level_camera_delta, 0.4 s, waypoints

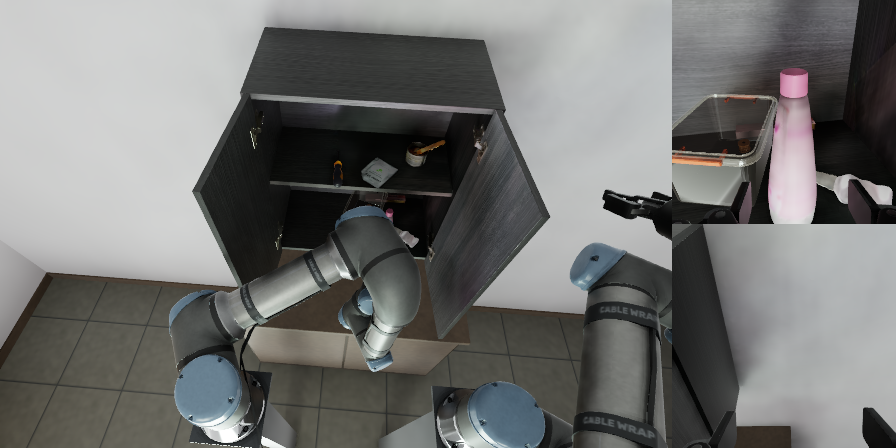R 583 524 438, 7 54 84, 100 -2 -7, 88. L 192 1055 665, 24 34 91, 97 0 -25, 70. Camera 1180, 2 82 57, 100 -2 0

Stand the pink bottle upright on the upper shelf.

L515500563500500500498
